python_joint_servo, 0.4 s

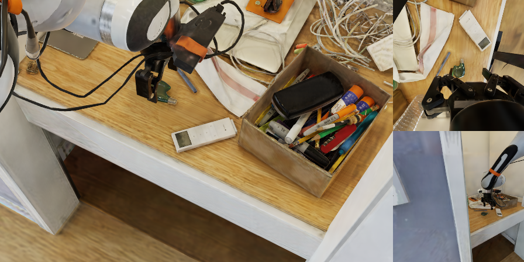R joints -3 30 6 -113 -9 142 -88, 608 22 77, -2 -4 -100, -99 -12 2, 87. Camera 142 -358 893, 43 28 -86, 54 -84 0
arm.servo_j([-0.061, 0.530, 0.105, -1.967, -0.156, 2.472, -1.530])
arm.gripper.move(0.087)

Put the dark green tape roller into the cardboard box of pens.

arm.servo_j([-0.069, 0.606, 0.131, -1.899, -0.130, 2.495, -1.614])
